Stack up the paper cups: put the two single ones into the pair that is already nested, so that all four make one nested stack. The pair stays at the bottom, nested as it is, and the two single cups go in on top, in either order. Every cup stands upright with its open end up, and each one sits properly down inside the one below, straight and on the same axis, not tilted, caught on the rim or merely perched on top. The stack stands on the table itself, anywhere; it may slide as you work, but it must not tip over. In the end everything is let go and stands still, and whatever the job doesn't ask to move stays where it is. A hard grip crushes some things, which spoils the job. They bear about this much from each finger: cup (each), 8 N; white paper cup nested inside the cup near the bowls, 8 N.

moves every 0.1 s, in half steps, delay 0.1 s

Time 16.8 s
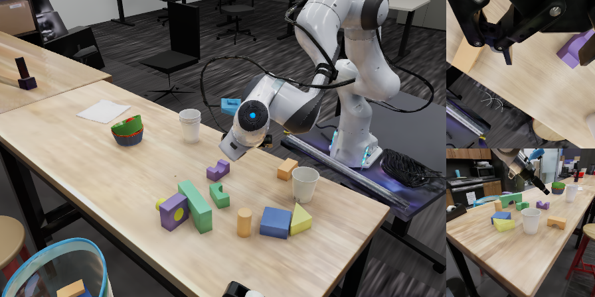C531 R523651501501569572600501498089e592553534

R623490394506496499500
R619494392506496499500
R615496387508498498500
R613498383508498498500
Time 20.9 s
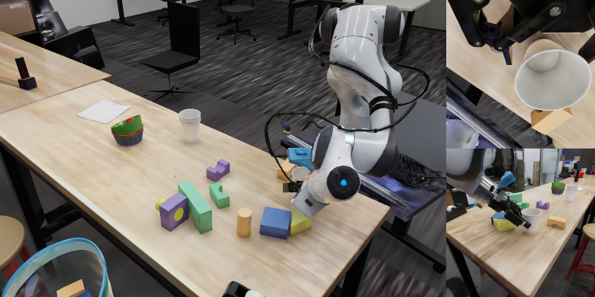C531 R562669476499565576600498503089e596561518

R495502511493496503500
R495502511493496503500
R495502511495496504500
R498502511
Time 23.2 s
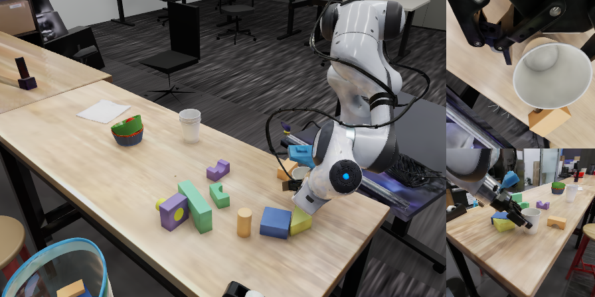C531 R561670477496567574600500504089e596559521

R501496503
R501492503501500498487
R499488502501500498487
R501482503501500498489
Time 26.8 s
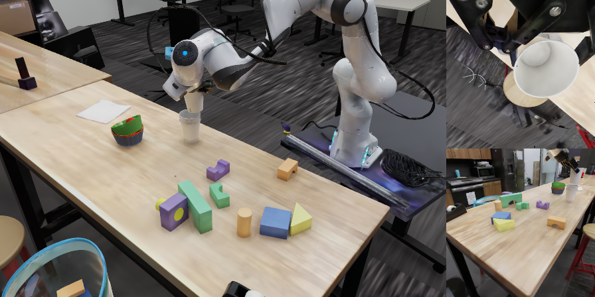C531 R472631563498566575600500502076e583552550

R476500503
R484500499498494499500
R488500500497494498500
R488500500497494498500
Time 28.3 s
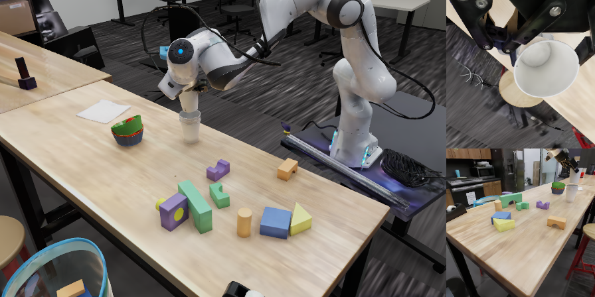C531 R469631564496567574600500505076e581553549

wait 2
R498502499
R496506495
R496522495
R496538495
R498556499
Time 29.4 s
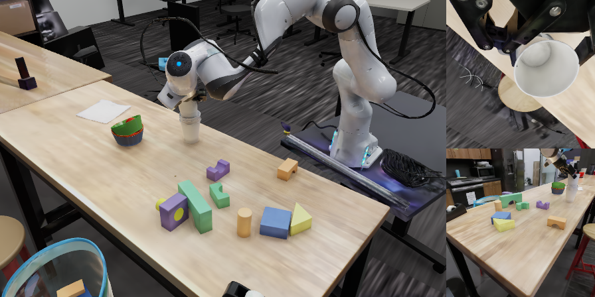C531 R468641563497567574600498506076e578556548

R508534503
R509530504
R508524506
R508522506
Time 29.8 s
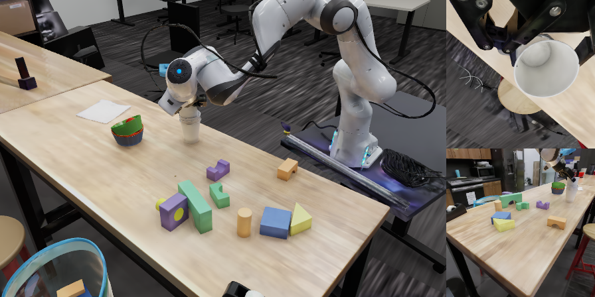C531 R468646562497568574600498505076e577557547

R507522504
R507522504
R507524504
R508518506
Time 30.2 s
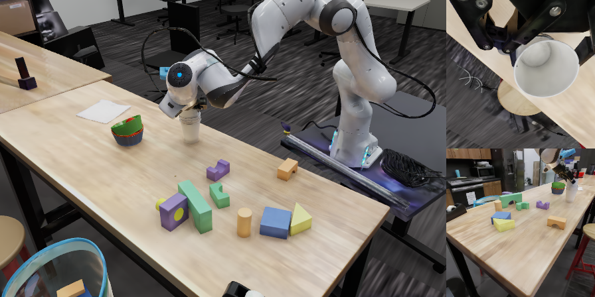C531 R468648562497568574600498505076e576557547

R508512506
R507506504
R507504504
R507504504
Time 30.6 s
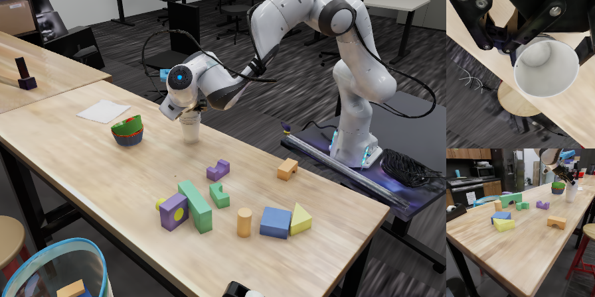C531 R469650562497568574600499505076e576558547

R507502504
R504500505
R504496505
R502494504
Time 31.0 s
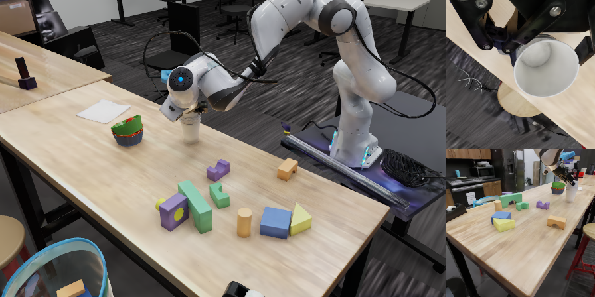C531 R469651563497567574600500504076e576557547

R503492502
R502492501
R503494499
hold
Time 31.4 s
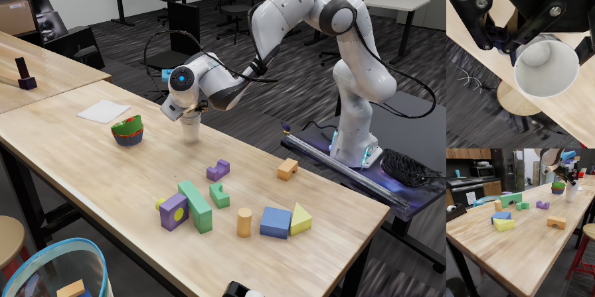C531 R469650563497567574600500504076e576557547

hold
hold
hold
hold
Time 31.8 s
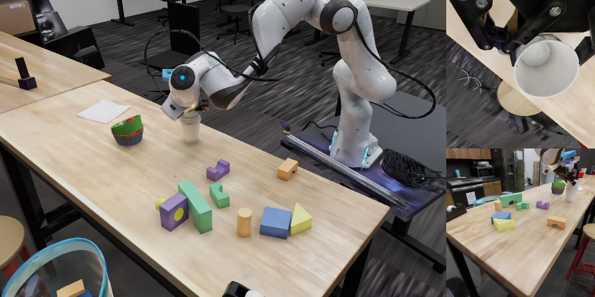C531 R470650563496567574600500505076e577557548

hold
R498502499501500498514
R498502499501500498514
R498502499501500498511
hold
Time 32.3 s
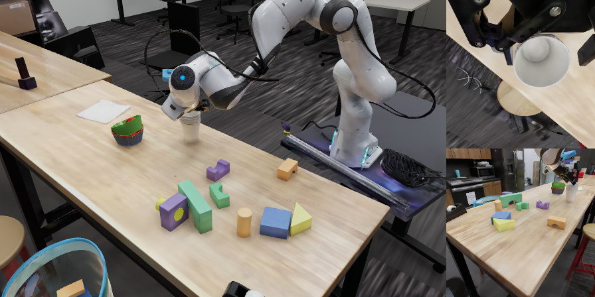C531 R470650563496567574600500505089e577557548

hold
hold
hold
hold
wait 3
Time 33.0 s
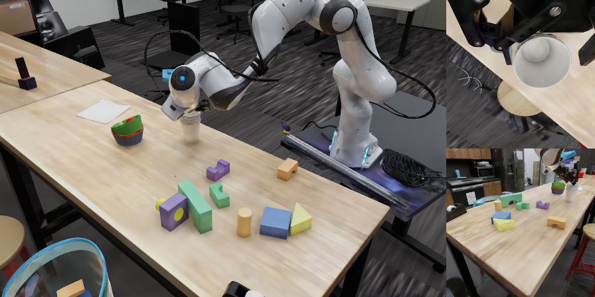C531 R470650563497567574600500505089e577557548

R497488493
R498476489
R499458476
R503444466
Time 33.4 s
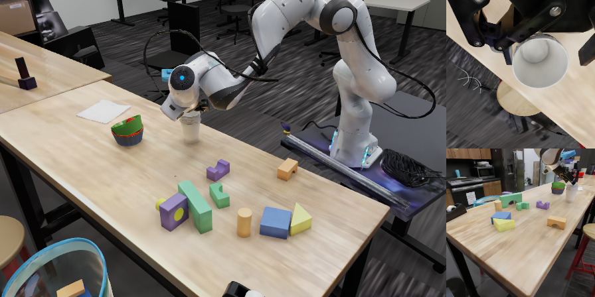C531 R469648562496567574600500505089e577557547

R506428454
R511416447
R512434460
R514458476
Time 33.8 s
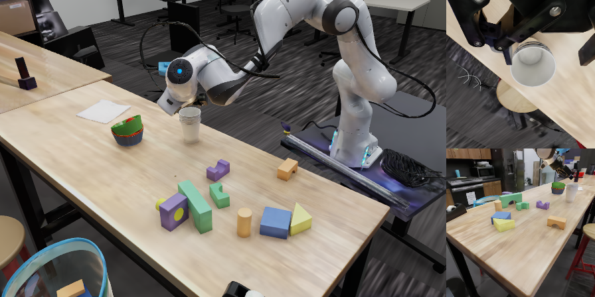C531 R468638555495566575600500506089e577557546

R517482489
R517494497497504498500
R517496497497504498500
R514496497
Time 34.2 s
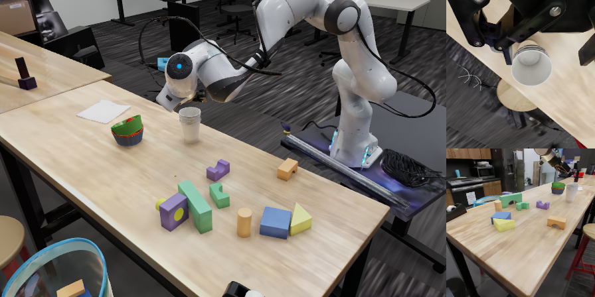C531 R468637554496566575600500505089e578556546

R511494498
R508494498
R504496501
hold
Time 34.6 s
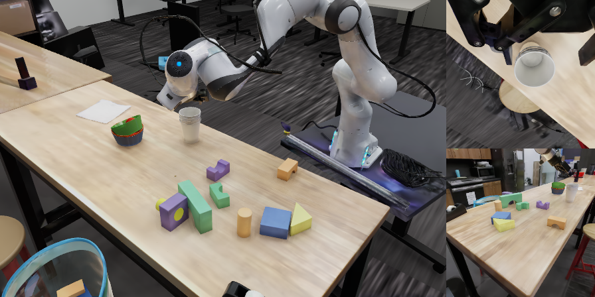C531 R469636554497567574600500504089e578556546

R502502504
R502504504
R502504501
hold
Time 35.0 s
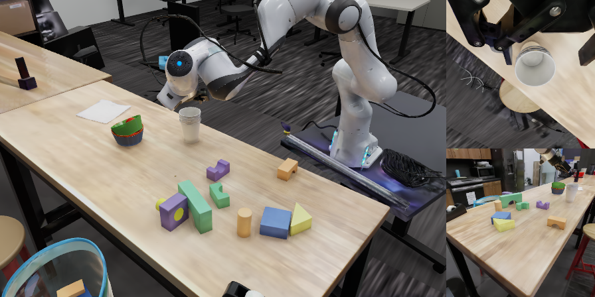C531 R470636554497567574600500504089e579556546

hold
hold
hold
hold
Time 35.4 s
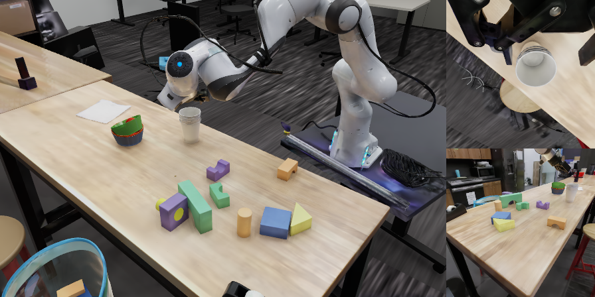C531 R470636554497567574600499504089e579556546

hold
hold
hold
hold
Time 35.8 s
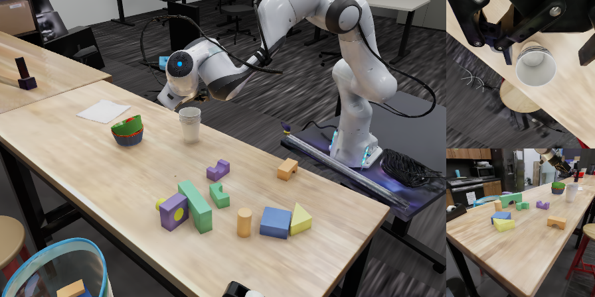C531 R470636554497567574600499504089e579556546

hold
hold
hold
hold
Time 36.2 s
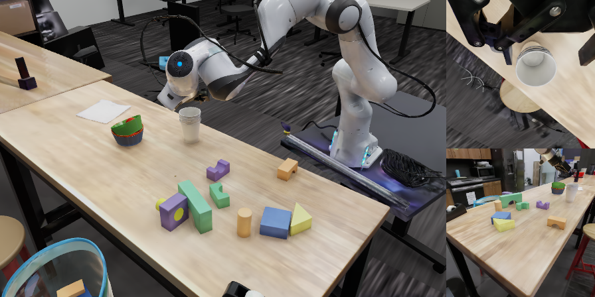C531 R470636554497567574600499504089e579556546

done
